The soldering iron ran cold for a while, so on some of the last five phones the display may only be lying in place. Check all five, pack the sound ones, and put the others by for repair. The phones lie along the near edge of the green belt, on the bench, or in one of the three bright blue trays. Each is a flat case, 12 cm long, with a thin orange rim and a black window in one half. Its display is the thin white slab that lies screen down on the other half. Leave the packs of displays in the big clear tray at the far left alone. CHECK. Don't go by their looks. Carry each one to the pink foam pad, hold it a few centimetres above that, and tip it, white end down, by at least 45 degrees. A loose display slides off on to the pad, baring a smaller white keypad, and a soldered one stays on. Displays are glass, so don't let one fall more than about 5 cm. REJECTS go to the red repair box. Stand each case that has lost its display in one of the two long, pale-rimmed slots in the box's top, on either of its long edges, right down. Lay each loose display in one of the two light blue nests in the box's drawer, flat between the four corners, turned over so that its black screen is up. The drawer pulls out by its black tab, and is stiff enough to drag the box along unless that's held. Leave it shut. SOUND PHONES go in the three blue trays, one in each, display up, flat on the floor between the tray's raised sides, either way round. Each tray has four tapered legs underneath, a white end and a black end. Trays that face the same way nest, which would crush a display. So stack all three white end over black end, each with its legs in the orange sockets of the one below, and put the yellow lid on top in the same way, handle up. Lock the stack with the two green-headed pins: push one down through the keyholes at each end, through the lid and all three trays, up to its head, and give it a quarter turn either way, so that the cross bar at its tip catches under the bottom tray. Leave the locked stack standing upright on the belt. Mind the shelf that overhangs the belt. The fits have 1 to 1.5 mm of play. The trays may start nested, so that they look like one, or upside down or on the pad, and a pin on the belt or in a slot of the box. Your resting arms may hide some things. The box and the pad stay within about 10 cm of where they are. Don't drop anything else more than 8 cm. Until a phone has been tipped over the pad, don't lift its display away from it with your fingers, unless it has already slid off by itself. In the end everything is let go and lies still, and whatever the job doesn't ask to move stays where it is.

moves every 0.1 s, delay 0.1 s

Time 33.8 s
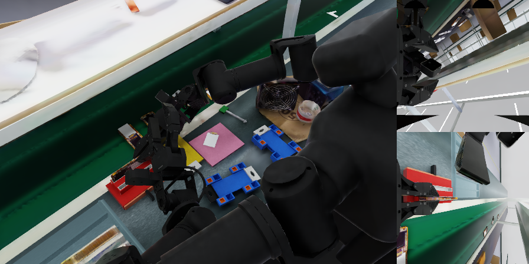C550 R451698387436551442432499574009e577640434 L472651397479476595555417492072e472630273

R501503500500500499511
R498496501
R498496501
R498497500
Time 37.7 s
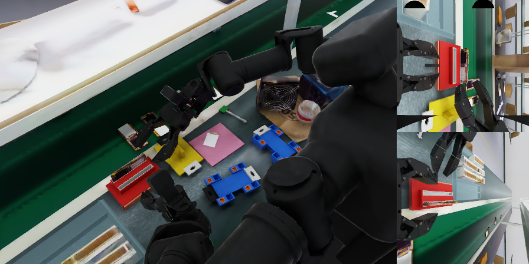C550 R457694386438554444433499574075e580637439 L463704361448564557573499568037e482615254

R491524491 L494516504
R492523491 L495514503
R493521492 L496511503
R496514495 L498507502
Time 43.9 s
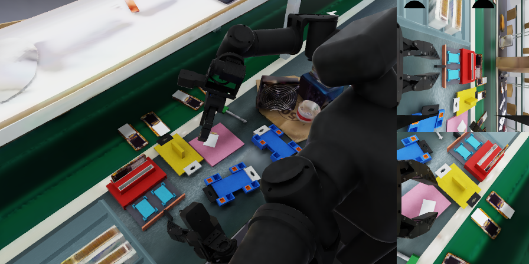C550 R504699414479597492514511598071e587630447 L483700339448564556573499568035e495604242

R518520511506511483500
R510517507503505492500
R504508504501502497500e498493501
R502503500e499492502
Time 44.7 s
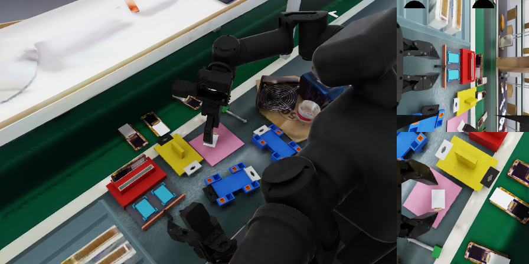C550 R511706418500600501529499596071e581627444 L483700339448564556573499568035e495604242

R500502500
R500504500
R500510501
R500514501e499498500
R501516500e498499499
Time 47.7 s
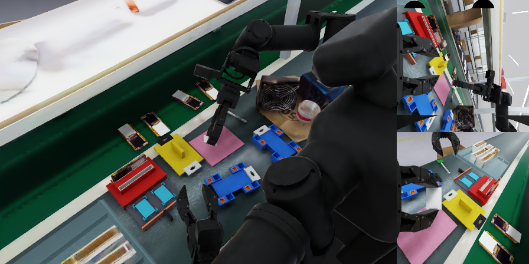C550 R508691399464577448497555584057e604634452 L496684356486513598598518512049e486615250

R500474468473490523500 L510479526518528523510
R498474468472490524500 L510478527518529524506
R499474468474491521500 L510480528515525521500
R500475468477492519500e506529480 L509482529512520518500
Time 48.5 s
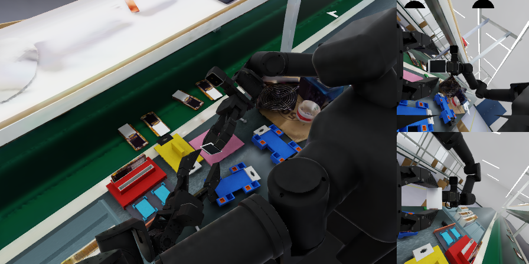C550 R508673377457515411450578537057e617651444 L505672373540489591575560474060e471623271

R499498499 L499498502
L500498501
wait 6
L501500503
L501500505
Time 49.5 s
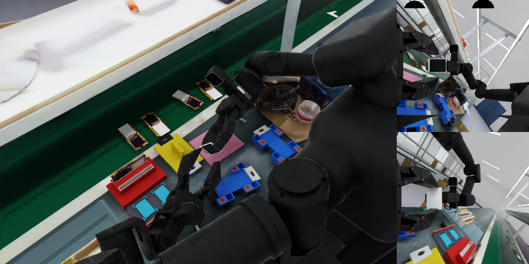C550 R507672376457514411450578537057e616651444 L506671374540488591575561474060e471623272

L503499510501501499500
L505498514
L504499512
L503500506
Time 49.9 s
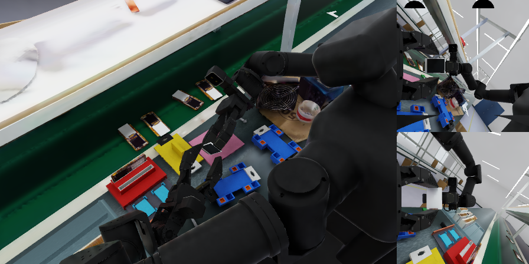C550 R507672376457514411450578537057e616651444 L507671378541487590575560474060e469623275

L501500503500500500495
L500500501500500500495
L500500500500500500493
L500500500500500500493
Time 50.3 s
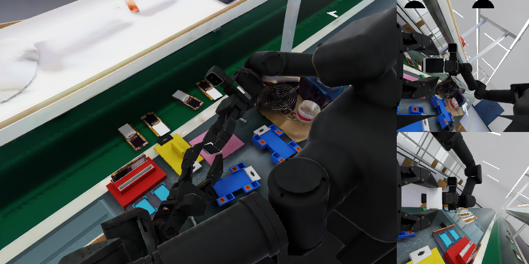C550 R507672376457514411450578537057e616651444 L508671379541487590575560474056e469624276

L499500500500500500493
L499500500500500500493
L500500500500500500493
L500500500500500500493
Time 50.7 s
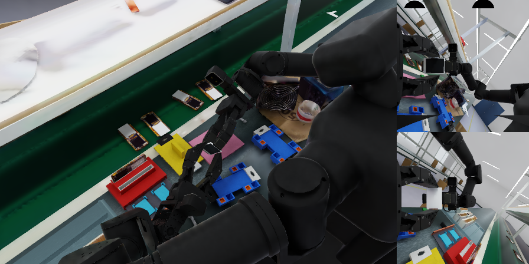C550 R507672376457514411450578537057e616651444 L508671379541487590575560474048e469624276

L500500500500500500493
L500500500500500500493
L500500500500500500493
L500500500500500500493
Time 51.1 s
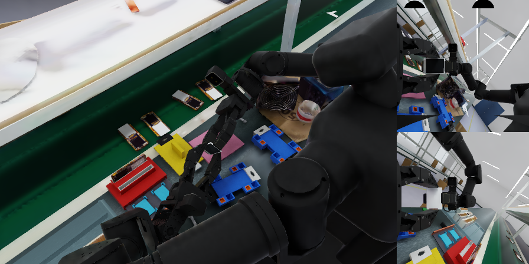C550 R507672376457514411450578537057e616651444 L508671379541487590575560474041e469624276

L500500500500500500495
L500500500500500500495
L500500500500500500506
hold
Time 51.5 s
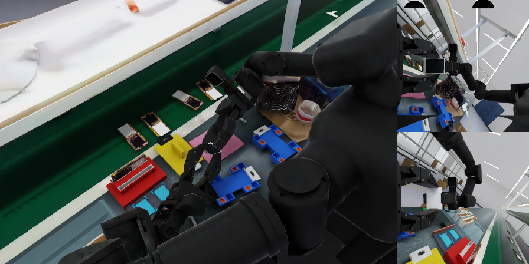C550 R507672376457515411450578537057e616651444 L508671379541487590575560474041e469624276

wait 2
R500500500500500500519
R500500500500500500519
R500500500500500500515
R500500500500500500506
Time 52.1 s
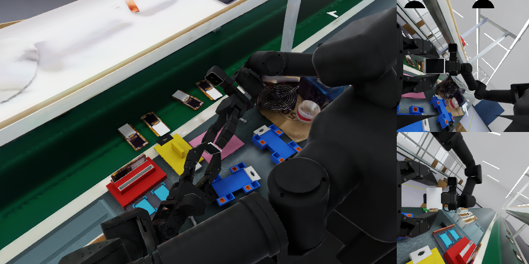C550 R507672376457514411450578537072e616651444 L508671379541487590575560474041e469624276

hold
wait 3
R502500503
R503499506
R506499514 L499501500
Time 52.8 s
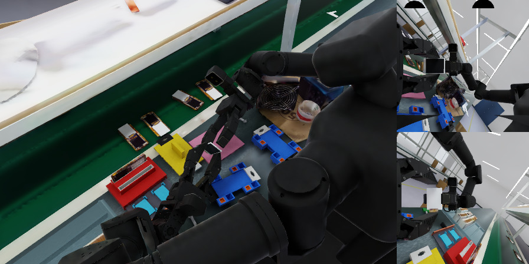C550 R508672377458514411450578536075e617651445 L508671379541487590575560474041e469624276

R509498519 L498502500
R506500515 L486515495494507512500
R502501507 L474528490487514525500
R500502501 L464526492486515532500
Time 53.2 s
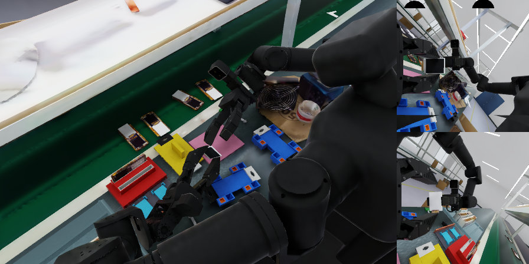C550 R510671382457514411449578536075e619649446 L506676377550498587566566464041e469622276

R500502501 L470520493485517532500
L472517494485517533500
L472517494486518533500
L474517494485518533500
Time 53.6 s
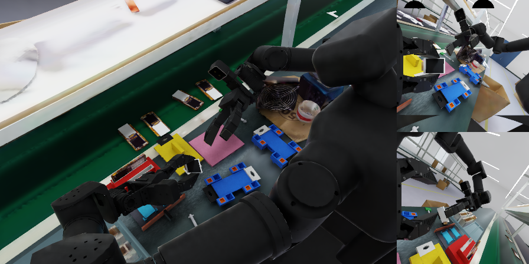C550 R510671382457514411450578537075e619649446 L494686373560544567519574435041e468614275

L474517495485519533500
L475516495486519532500
L474518494485519532500
L476518494485519533500
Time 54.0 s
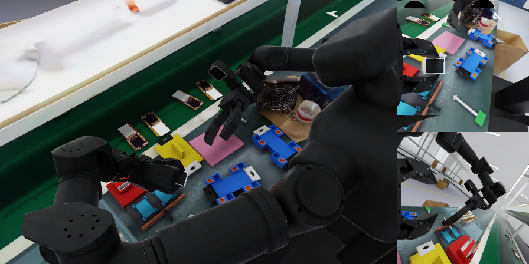C550 R510671382457514411450578537075e619649446 L484695369544582536468552421041e465607282

L479519494484520533500
L484519493485518528500
L486519494487515525500
L489517494492509516500
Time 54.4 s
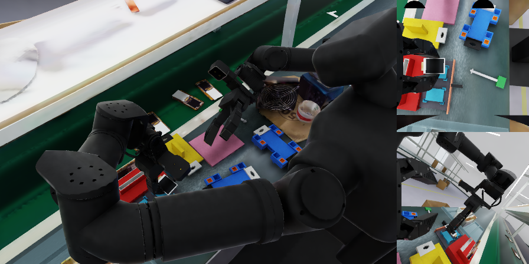C550 R510671382457514411450578537075e619649446 L474703366508599508433512427041e463600295

L496515495496505507500
L497511495497502502500
L500505497
L500502499
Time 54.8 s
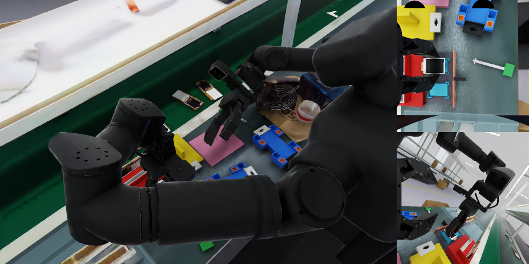C550 R510671382457514411450578537075e619649446 L472707365498600502427500432041e462599301

L501502498
L501502498
hold
hold
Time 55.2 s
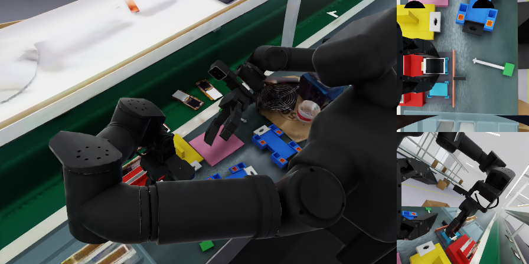C550 R510671382457514411450578537075e619649446 L472708365498600502427500432041e462599301

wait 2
L500503500
L501506499
L500505499
L500505499
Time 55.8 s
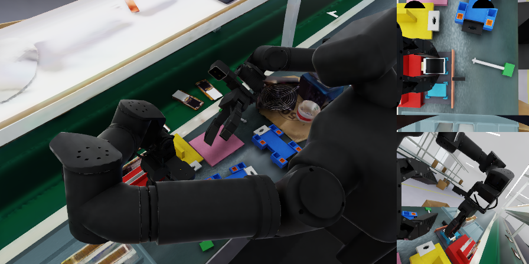C550 R510671382457514411450578537075e619649446 L472709365499600501427500431041e462600301

L500506500
L501504500
L500503500
L499503500
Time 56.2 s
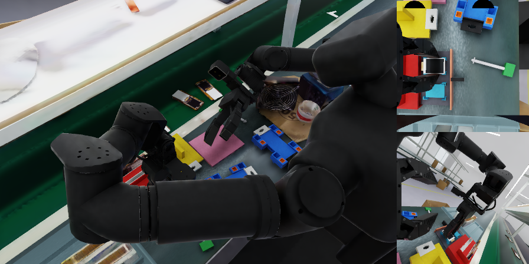C550 R510671382457514411450578537075e619649446 L473711364499600501427500431041e462601302

L499504500
L499504501
L499504501
L499504500
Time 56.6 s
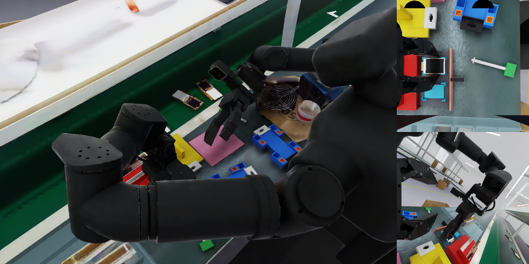C550 R510671382457514411450578537075e619649446 L473712364499600501427500432041e462601302

L499504500
L500500500
L500500500
hold
